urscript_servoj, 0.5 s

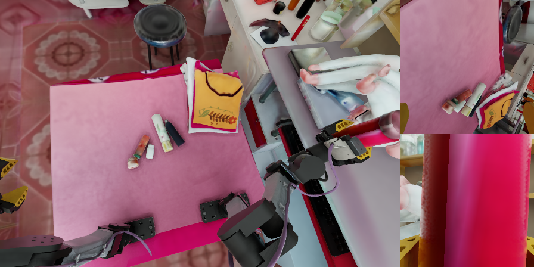R joints -63 70 27 69 13 -6, 130 -530 342, 20 -88 43, -97 -22 0, 66. L joints 66 100 88 -84 49 3, 235 408 204, 66 -38 -65, 61 -25 76, 93. Camera 87 -19 776, 29 -17 -94, -22 -97 11
servoj([-1.1047, 1.2202, 0.4699, 1.2038, 0.2195, -0.1044]) # right
rq_move(74) # right
servoj([1.1451, 1.7381, 1.5334, -1.4741, 0.8518, 0.0550]) # left
rq_move(0) # left

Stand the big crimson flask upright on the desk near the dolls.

servoj([-1.1166, 1.2623, 0.4257, 1.3299, 0.1662, -0.0861]) # right
rq_move(185) # right
